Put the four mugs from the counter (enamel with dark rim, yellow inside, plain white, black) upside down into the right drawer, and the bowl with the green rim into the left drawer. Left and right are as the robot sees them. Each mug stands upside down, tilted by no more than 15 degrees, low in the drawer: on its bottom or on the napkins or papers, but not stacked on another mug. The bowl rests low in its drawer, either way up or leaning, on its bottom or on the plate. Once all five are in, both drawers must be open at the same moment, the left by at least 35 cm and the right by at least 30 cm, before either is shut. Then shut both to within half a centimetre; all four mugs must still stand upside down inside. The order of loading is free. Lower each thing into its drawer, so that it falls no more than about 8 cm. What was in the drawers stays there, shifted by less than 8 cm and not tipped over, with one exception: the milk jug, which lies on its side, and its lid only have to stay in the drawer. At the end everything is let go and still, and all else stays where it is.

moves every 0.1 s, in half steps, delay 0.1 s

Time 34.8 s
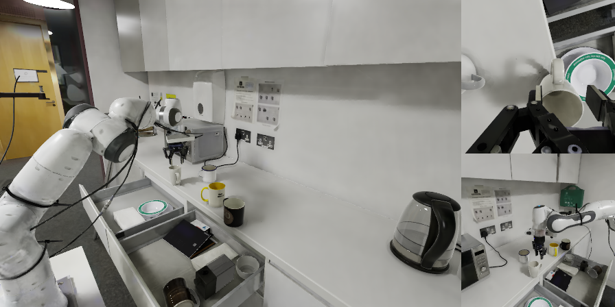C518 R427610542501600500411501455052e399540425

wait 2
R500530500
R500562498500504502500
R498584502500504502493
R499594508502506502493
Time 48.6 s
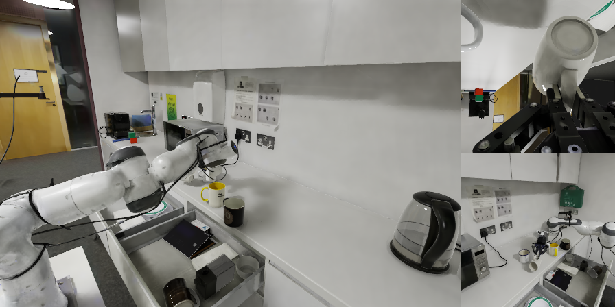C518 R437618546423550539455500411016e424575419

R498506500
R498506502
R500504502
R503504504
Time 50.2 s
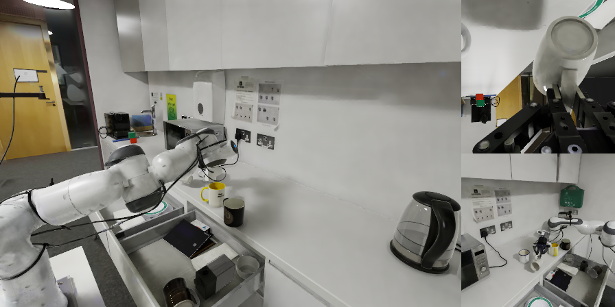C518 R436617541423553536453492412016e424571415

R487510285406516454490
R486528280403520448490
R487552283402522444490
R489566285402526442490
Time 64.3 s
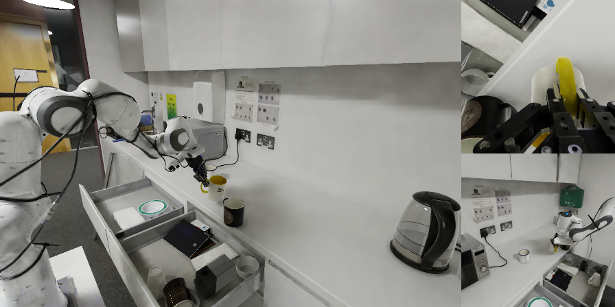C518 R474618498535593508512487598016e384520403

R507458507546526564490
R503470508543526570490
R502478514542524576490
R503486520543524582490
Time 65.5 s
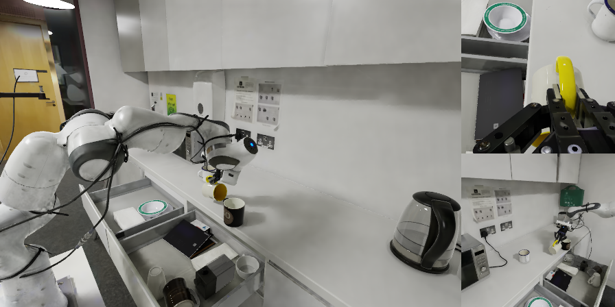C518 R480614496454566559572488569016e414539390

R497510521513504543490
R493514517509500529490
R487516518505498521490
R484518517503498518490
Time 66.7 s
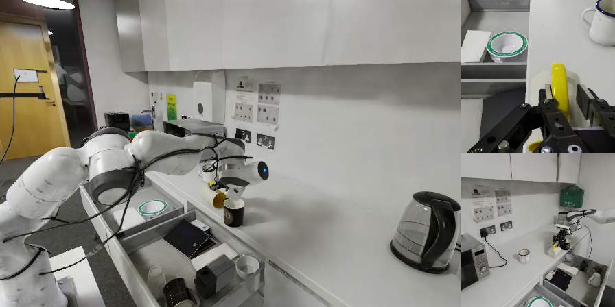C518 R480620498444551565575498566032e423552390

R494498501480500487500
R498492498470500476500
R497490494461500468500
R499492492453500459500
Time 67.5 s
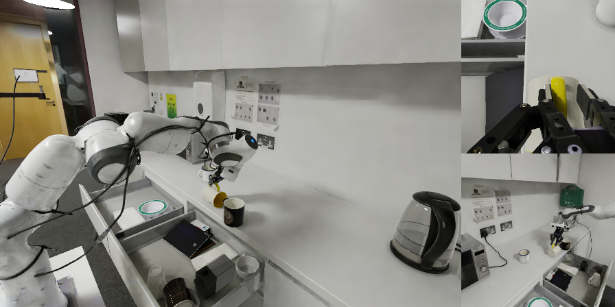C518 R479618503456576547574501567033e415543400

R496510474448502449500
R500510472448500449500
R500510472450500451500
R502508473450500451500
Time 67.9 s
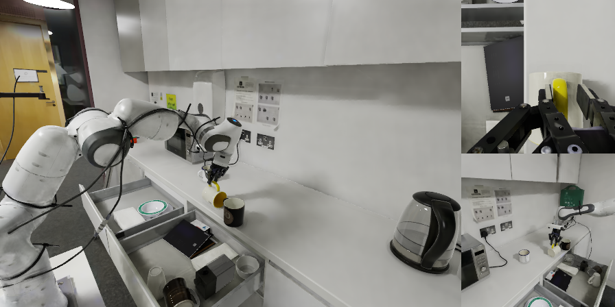C518 R478618503474593526574502567033e407537407

R502508475452500451500
R503506477452500451500
R503504479452498451500
R503500479452498453500
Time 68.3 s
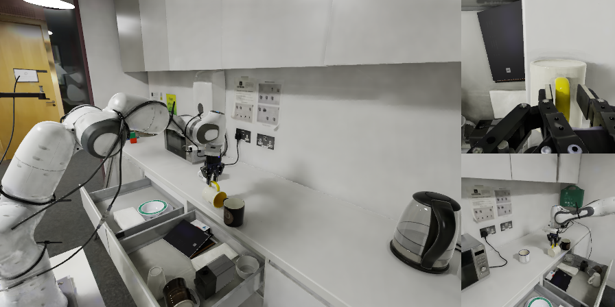C518 R478619503494600503575502566033e401534414

R500498476452498453500
R502492475451498455500
R505488477451498455500
R505486483451496455500
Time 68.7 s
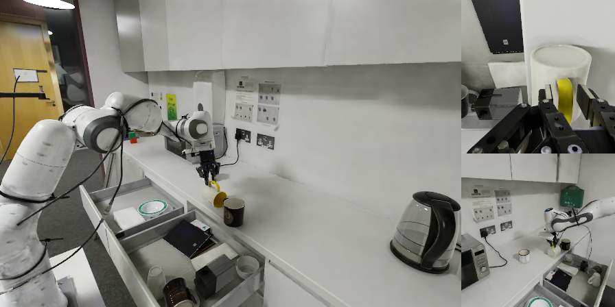C518 R477620502516597480576501565033e396535421

R508486489453496455500
R511492494453496457500
R514496498453496459500
R516498500455496460500
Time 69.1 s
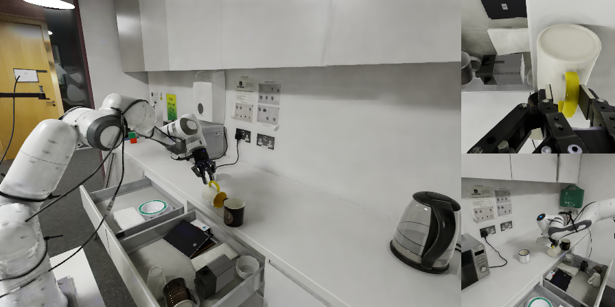C518 R476618501535584458576501565033e391537429

R516498502458496462500
R517500504462496465500
R517500504465496469500
R517502504469496472500
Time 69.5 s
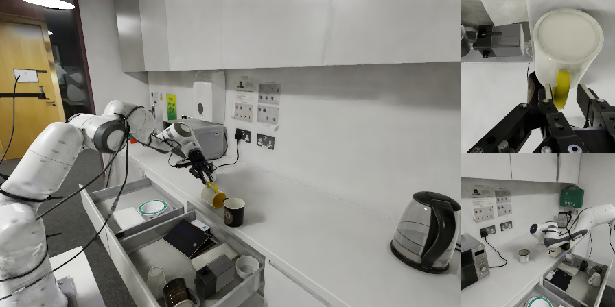C518 R475617501548566443576500565033e388543437

R517506504472496476500
R516512502479496483500
R516516502484496488500
R516520502489496492500
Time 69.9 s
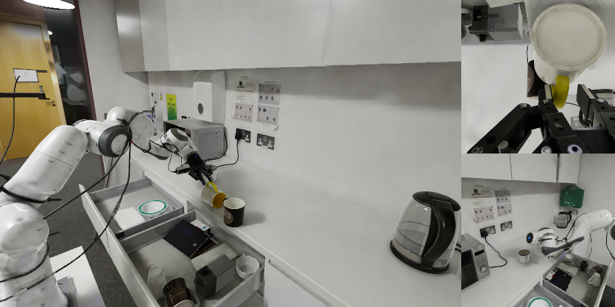C518 R475619501555554436576500565033e387548442

R516520500493496495500
R514514500493496497500
R514508500493494497500
R512502500495494497495
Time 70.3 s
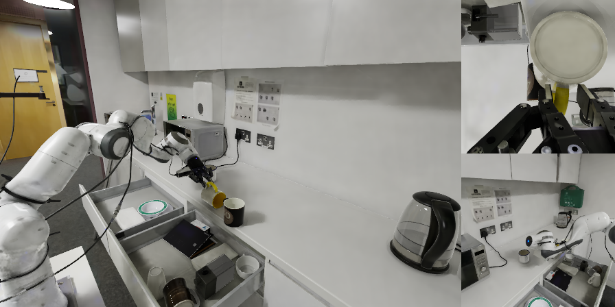C518 R476622501555552435577500564033e387550444

R512500500495494497495
R510500500496494499494
R510502500494494499500
R510504500496494499473
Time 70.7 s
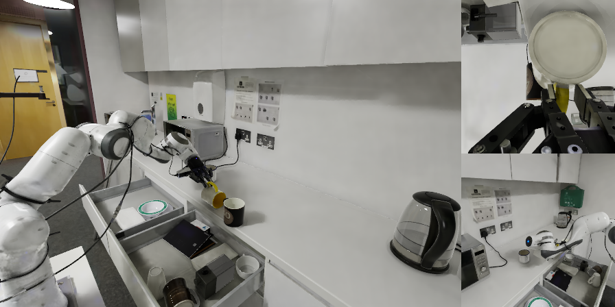C518 R477622501556551435576499564026e387551444

R506504499496496501475
R502506500498496502478
R500506500499498504484
R500506498498498502484
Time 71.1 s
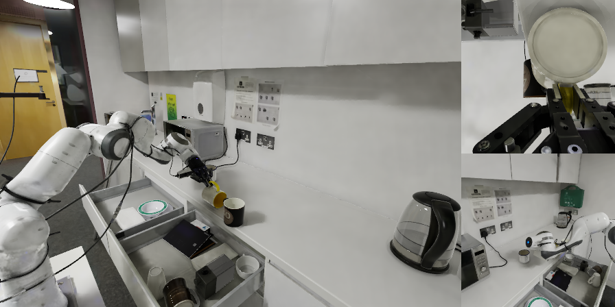C518 R478621501557549435575499566016e387551445

R500506498500498502484
R500506498
R500506498
R500506498
R500506498
R500476498
R500444498
R498446498
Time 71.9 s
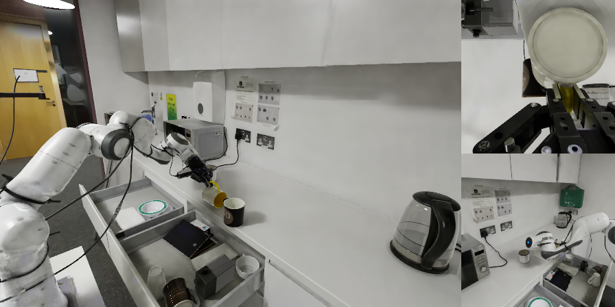C518 R478621501558549435575500566016e387551444

R498446498
R498452498
R497458496
R497462494
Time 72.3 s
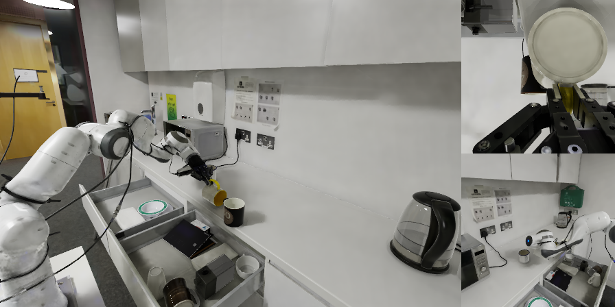C518 R478619502558550436574501567016e387550444

R497466494
R497476494
R495488493
R495498495
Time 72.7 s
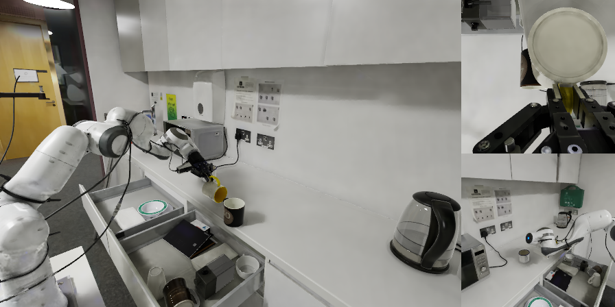C518 R478614502558550436574500567016e387548443

R495504497
R498506498
hold
hold
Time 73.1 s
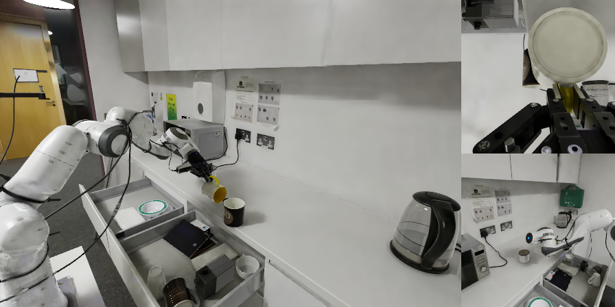C518 R477614501557550435575500567016e386548443

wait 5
R485494480484484529490
R471490456469468559490
R461484433460452581490
R457480418457444592490
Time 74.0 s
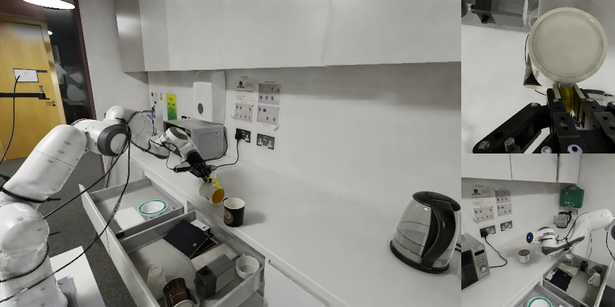C518 R475615499554553435568518571016e386546441

R456486414460436595490
R454496414464432595490
R453514418466428594490
R454528422468426592490
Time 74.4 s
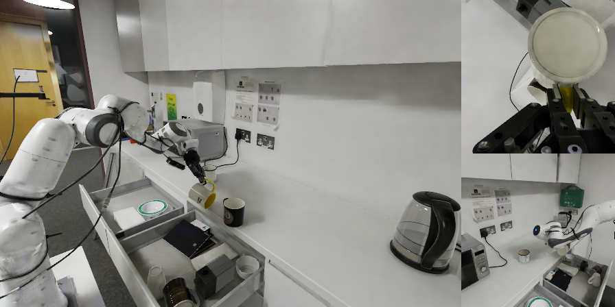C518 R470613487544563436528558576016e386535431

R454542426472424591490
R455550430475422589490
R457552432479420586490
R459548433481420584490
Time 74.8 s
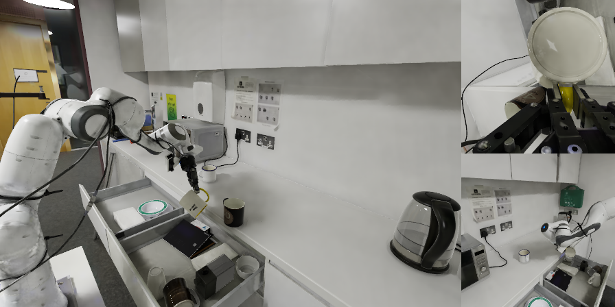C518 R464620477534571439470570565016e384528422

R460546435484418581490
R460544437488418581490
R460550439491420576490
R460556439493420574490
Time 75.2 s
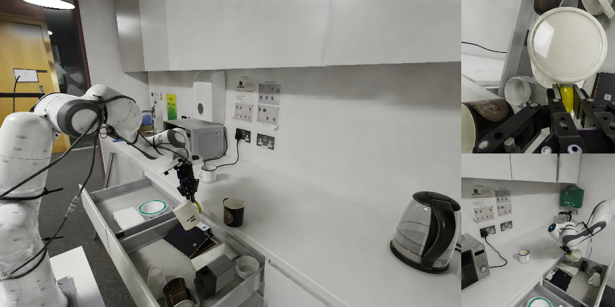C518 R458628467524578443423551537016e383524415

R461568443496426565490
R462580447499432559490
R464594453501442548490
R469604456504452540490
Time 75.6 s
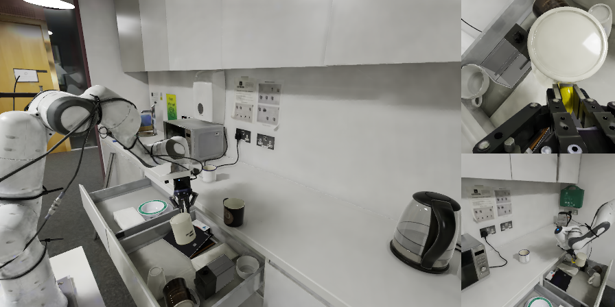C518 R453640458515583446402521504016e383522411

R472612462505460532490
R475620467506466527490
R484616478505474517490
R496610486505482509490
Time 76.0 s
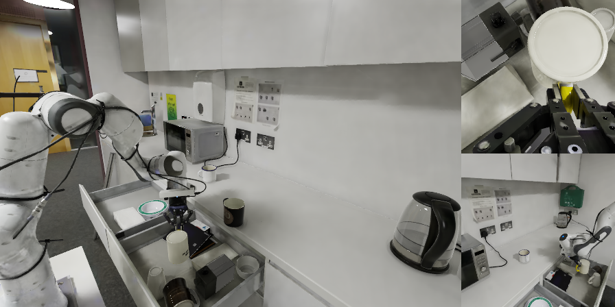C518 R447656451509585449401503486016e386523410

R506592497505486503490
R511576504504490499490
R513562508506494497490
R514552510505496495490
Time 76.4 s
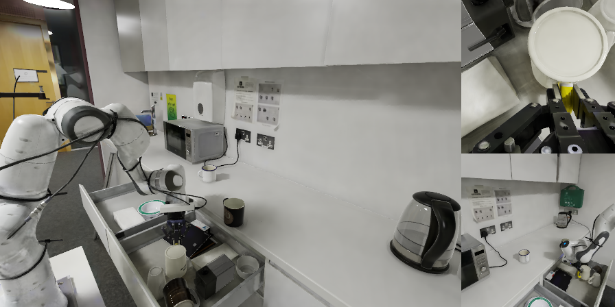C518 R445670448508586449402497481016e392527412

R514544512505498495490
R514538514505498493490
R515526516505498493490
R515516518503498493490
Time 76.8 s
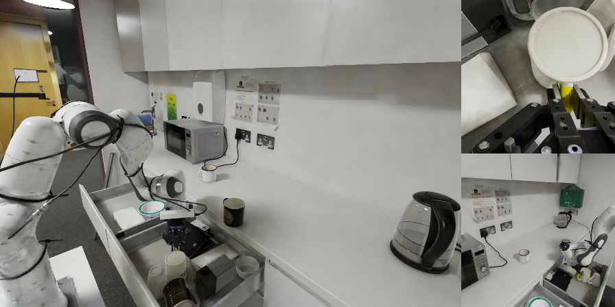C518 R444676447507586450402497481016e395530413

R515508520503498493490
R517506520503498493490
R517506520503498493490
R517506520503496493490
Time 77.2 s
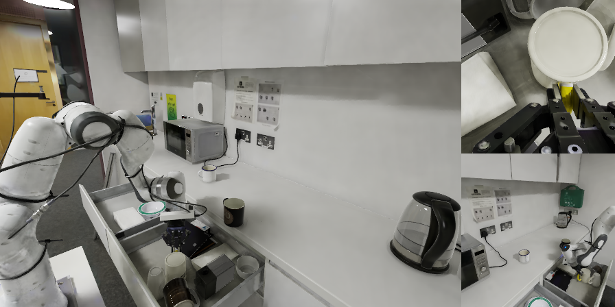C518 R445677447508586450402497481016e396530414

R513506518503498495490
R506506513
R502506510
R499506506
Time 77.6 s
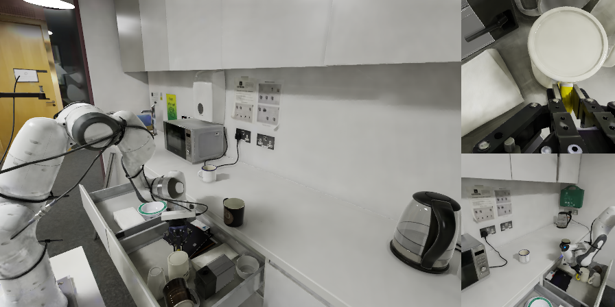C518 R447677448510586450402500480016e396531414

R498506502
R496506501
R496506501
R496506501
R496506501
R496506501
R496506501
R496506501
R496504501
R496504501502500502524
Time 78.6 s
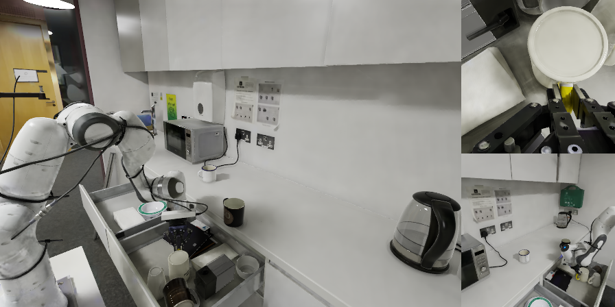C518 R447677449511586451402500480016e397531414

R496504501502500502524
R496504501502500502524
R501496496500500500515
R505448503498500498506
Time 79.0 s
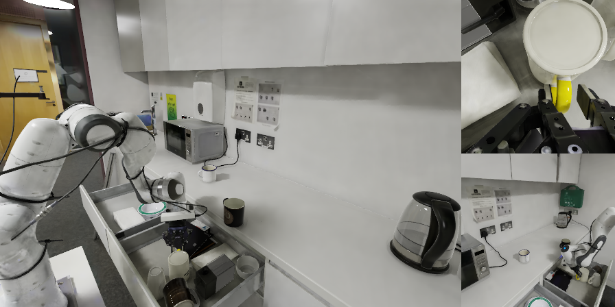C518 R446679450509587452402499480037e397532414

R505402517
R502350516497502496500
R497308509498504498500
R507296503500520488500
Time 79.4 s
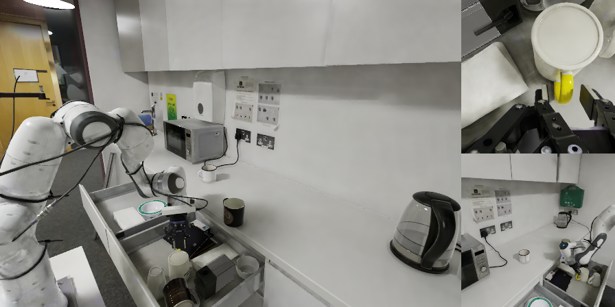C518 R447670453511587452402502481040e394529413

R514298502503536479500
R530318510506564463509
R541340518511586452509
R549366529514602443510
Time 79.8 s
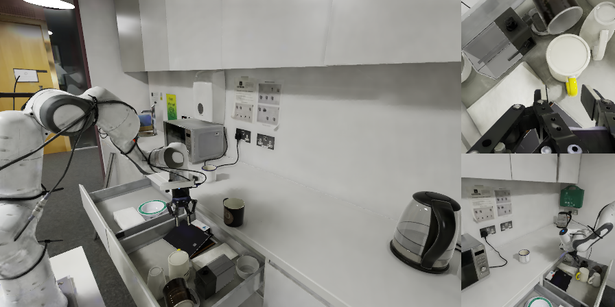C518 R453643456514587453401516501045e382520407

R554386534517610441500
R557406540517612441500
R557422544519614440500
R558438548519614442500
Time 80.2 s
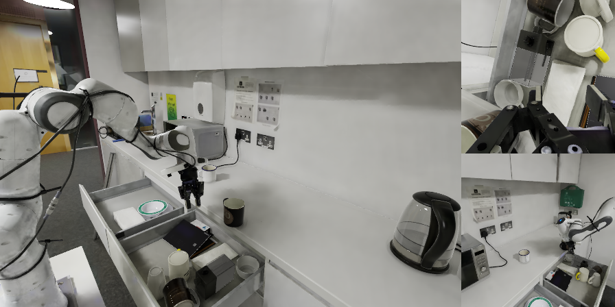C518 R464626460518587454427543553052e381520407

R560446549521614442500
R562452549521614442500
R564454549521614442500
R566462551521614440500
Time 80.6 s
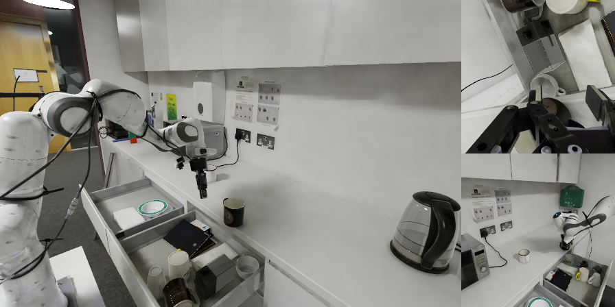C518 R474619467519587455484548586052e385523411

R566468551521612440500
R566480551521612442500
R566490551521612442500
R569498552523612442500
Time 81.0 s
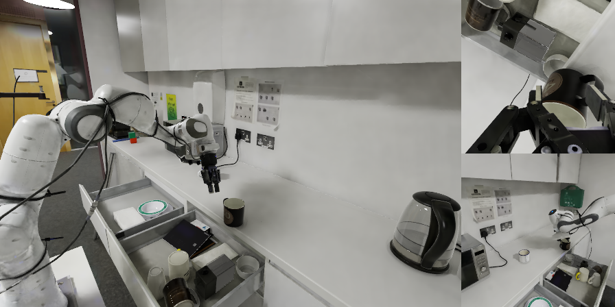C518 R485616473521587456548530583052e391529417

R569502552525612441500
R545498542516578459500
R519494530509546478500
R497486521501522494500
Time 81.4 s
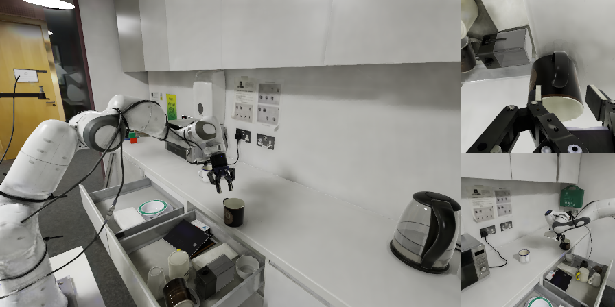C518 R496618478524587456586502551052e397537424

R486480512500510500500
R483478509
R481480507
R481484507
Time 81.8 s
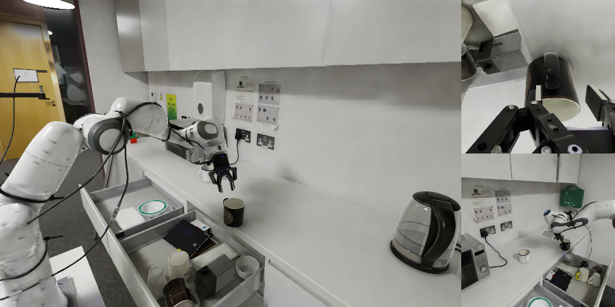C518 R497618479524586456589499545052e398539426

R486492504
R492498501
hold
R501502496
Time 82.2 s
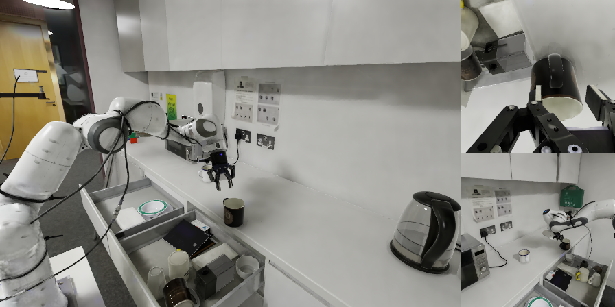C518 R495616481522587455590500544052e397539427

R501500496
hold
hold
hold
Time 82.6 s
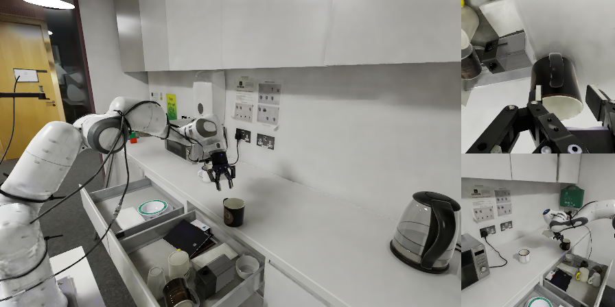C518 R495616480522587455589500545052e397539427

hold
R504530487500496500500
R508558474500494500500
R515578465500492500494
R520584458502492498494
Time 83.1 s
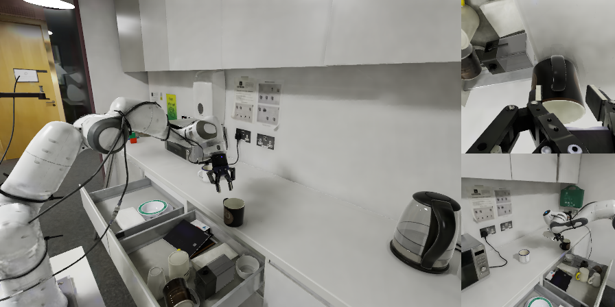C518 R495620479522587455589502546051e397539426

R520568460502492498495
R519550467501494496500
R515526477499494496495
R510512488499494494495
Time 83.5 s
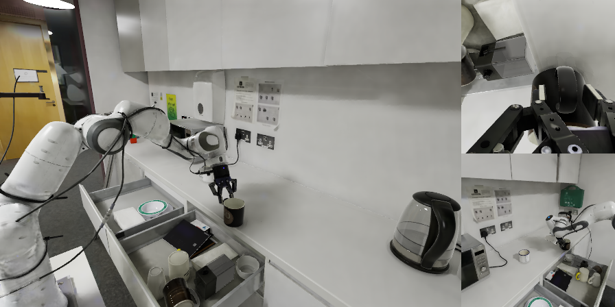C518 R498630473521587456588503547045e399539425

R507502495499494494492
R508500497501494494500
R508500497499494494493
R508500497499494494500
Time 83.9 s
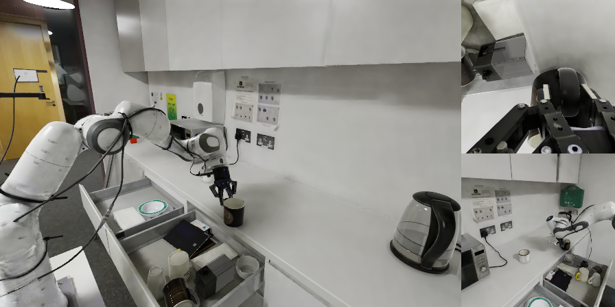C518 R498631473521587456588503547036e399539424

R505498495499496494464
R501496496499498496468
R499496496502500498469
R500496498502502498479
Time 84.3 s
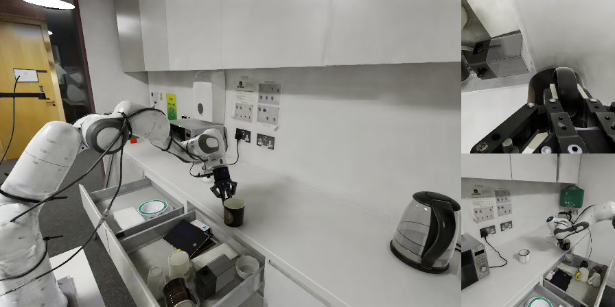C518 R499631473524587456587501550020e398539424

R500498498502502498482
R500498500500502498482
R500498500500502500482
hold
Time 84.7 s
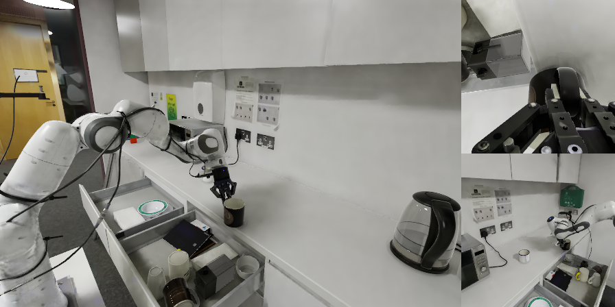C518 R499631472524587456587500549018e398538424

hold
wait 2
R500462502
R500426502
R500428502
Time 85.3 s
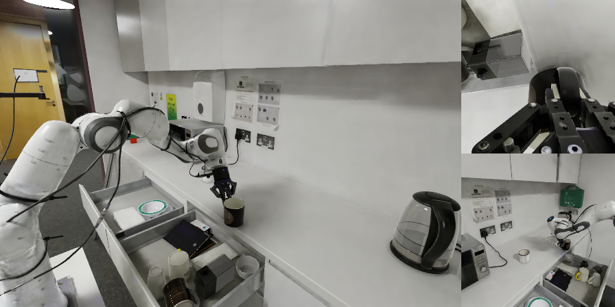C518 R499630472524587457587500549018e398538423

R498444502
R496470501
R496490501
R498498500497498505490
